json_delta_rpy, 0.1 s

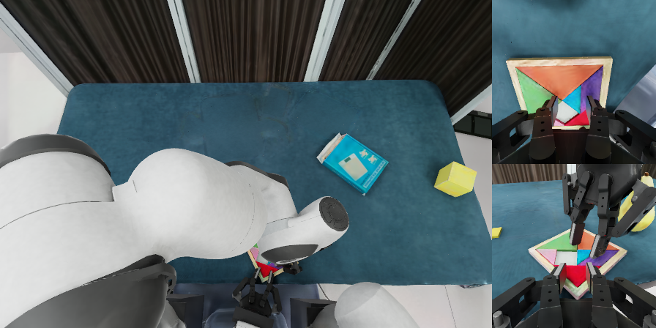R 134 -47 25, 87 -25 -42, -28 -96 1, 27. L 189 -82 32, -14 26 -96, -89 -45 1, 35. Camera 103 -9 866, 40 2 -91, 3 -100 -1

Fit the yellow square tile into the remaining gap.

{"right": {"grip": 0.31}, "left": {"position": {"x": 0.2, "y": 0.4, "z": 6.8}}}
